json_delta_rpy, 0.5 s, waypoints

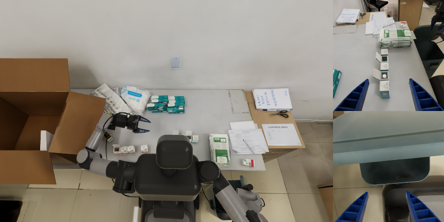R -85 -496 55, 5 -16 -99, -100 5 -5, 55. L 326 137 362, -5 -93 -38, -100 6 0, 59. Camera -138 -5 1429, 48 1 -88, 1 -100 -1

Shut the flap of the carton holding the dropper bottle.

{"right": {"position": {"x": 97.9, "y": 36.4, "z": 67.1}, "rotation": {"roll": 3.3, "pitch": -2.5, "yaw": -1.4}, "grip": 0.74}, "left": {"position": {"x": 0.0, "y": 0.0, "z": 0.1}}}
